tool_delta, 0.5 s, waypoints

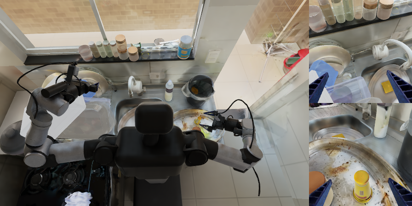R 324 1086 453, -84 35 41, 43 0 90, 97. L -373 697 516, 18 57 80, 97 2 -23, 103. Camera 1296, -2 88 48, 100 2 0

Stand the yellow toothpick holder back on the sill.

R482500483494497502501
